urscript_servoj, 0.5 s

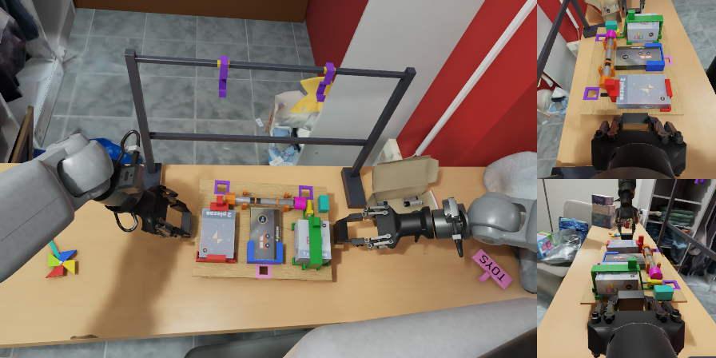R joints 44 13 -118 113 48 20 -24, 358 -104 96, 20 86 -47, 98 -14 16, 46. L joints 132 19 -78 -101 -34 -4 51, 408 235 99, 4 -58 -81, -98 15 -16, 46. Camera 15 232 873, 53 -20 -83, -16 -98 14
servoj([0.7653, 0.2341, -2.0557, 1.9689, 0.8456, 0.3544, -0.4241]) # right
rq_move(124) # right
servoj([2.2970, 0.3279, -1.3687, -1.7563, -0.5956, -0.0686, 0.8982]) # left
rq_move(124) # left

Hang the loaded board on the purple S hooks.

servoj([0.8347, 0.1468, -2.0345, 2.0305, 0.7395, 0.3296, -0.4075]) # right
rq_move(170) # right
servoj([2.2302, 0.2255, -1.3947, -1.8442, -0.5276, -0.0645, 0.8665]) # left
rq_move(169) # left
